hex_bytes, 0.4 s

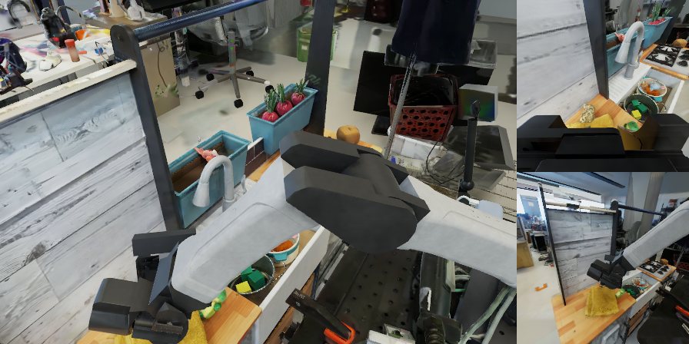R -150 570 384, -18 48 86, 98 5 18, 53. Camera 777, 0 61 79, 100 0 0

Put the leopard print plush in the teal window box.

7A266E8F08278517B939F
